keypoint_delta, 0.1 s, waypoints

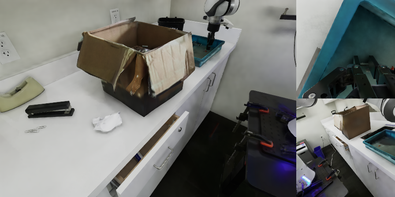R 422 423 1057, 0 100 0, -20 0 -98, 21. Camera 439, -1 64 76, 100 1 0

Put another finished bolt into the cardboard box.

R499480498497501479505501521
